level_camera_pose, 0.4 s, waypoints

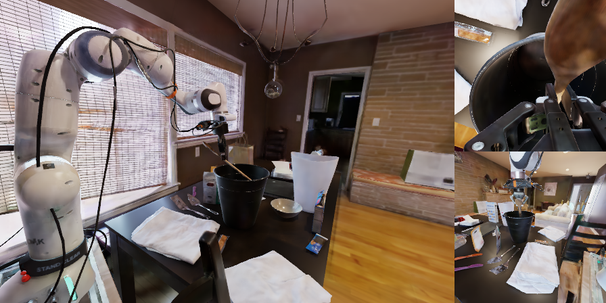R -11 209 877, 13 99 -3, 7 2 100, 14. Camera 549, 1 20 98, 100 -3 0
R497552469513599497507502600014

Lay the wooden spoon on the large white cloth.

R472542459556582487520501598000
